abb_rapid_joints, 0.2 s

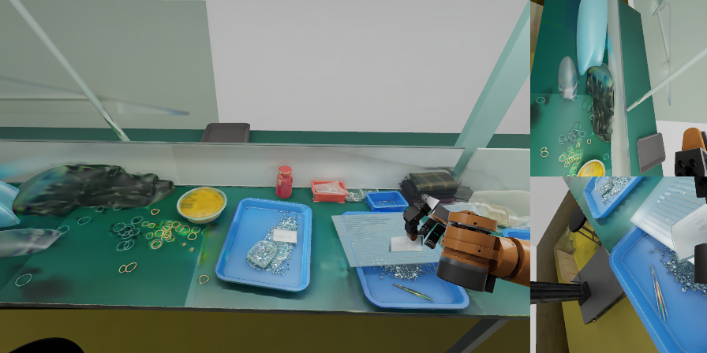R joints 125 -60 41 99 0 -109 -69, 613 -464 911, -12 61 -78, -4 78 62, 0, tips -100 -88 132, -85 -94 131, -43 -76 99, -38 -90 41, -19 -109 33. L joints -151 18 -70 94 -36 -26 134, 792 655 1557, 58 5 -81, 63 60 49, 49, tips -96 74 149, -102 124 152, -77 141 150, -38 91 41, -19 109 34. Torso joints 579. Base. Camera 93 2 1549, 81 0 -59, 0 -100 0
T_ROB_R: MoveAbsJ [125.0,-59.6,40.8,99.2,-0.1,-108.5,-69.0], vmax, fine, tool0;
T_ROB_R: g_MoveTo 0.0;
T_ROB_R: Set_thumb [-100.3,-88.2,132.4];
T_ROB_R: Set_index [-84.6,-94.2,131.0];
T_ROB_R: Set_middle [-43.5,-76.1,99.4];
T_ROB_R: Set_ring [-37.6,-90.4,41.3];
T_ROB_R: Set_little [-19.3,-108.8,33.2];
T_ROB_L: MoveAbsJ [-150.8,17.9,-70.0,93.8,-36.2,-26.1,134.5], vmax, fine, tool0;
T_ROB_L: g_MoveTo 48.6;
T_ROB_L: Set_thumb [-95.7,74.1,149.0];
T_ROB_L: Set_index [-101.7,123.5,152.5];
T_ROB_L: Set_middle [-77.3,140.8,150.3];
T_ROB_L: Set_ring [-37.7,90.9,41.1];
T_ROB_L: Set_little [-18.7,109.1,34.3];
Set_torso [578.8];
Set_base [0.0,0.0,0.0];

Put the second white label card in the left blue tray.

T_ROB_R: MoveAbsJ [129.1,-61.0,37.0,95.7,-0.3,-100.2,-73.2], vmax, fine, tool0;
T_ROB_R: Set_thumb [-100.8,-88.3,132.4];
T_ROB_R: Set_middle [-43.4,-76.1,99.5];
T_ROB_R: Set_ring [-37.8,-90.4,40.9];
T_ROB_R: Set_little [-19.3,-109.1,33.7];
T_ROB_L: g_MoveTo 47.6;
T_ROB_L: Set_thumb [-96.0,73.5,149.6];
T_ROB_L: Set_index [-101.2,123.0,152.4];
T_ROB_L: Set_middle [-76.8,140.2,150.2];
T_ROB_L: Set_ring [-37.4,90.8,41.8];
T_ROB_L: Set_little [-18.8,109.3,34.3];
